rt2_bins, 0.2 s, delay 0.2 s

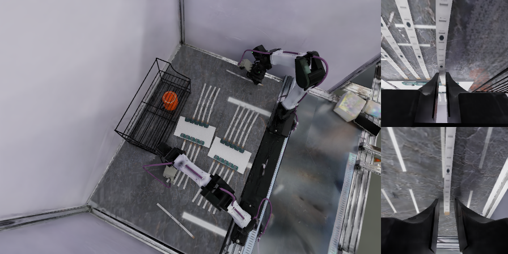R 207 -481 21, 17 1 -99, 2 -100 -1, 23. L 436 118 29, 1 -16 -99, 100 8 0, 8. Camera 305 291 1142, 12 -28 -95, -91 -42 1

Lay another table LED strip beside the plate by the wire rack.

0 128 128 128 128 128 128 179 129 129 127 128 128 128 255
